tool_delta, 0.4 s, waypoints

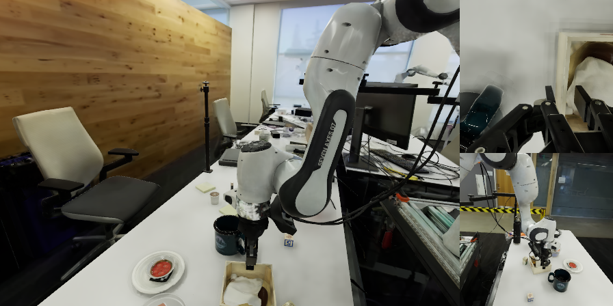R 62 497 491, 0 100 1, -8 1 -100, 28. Camera 564, 0 33 94, 100 -1 0

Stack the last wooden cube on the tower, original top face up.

R534462449497491468516
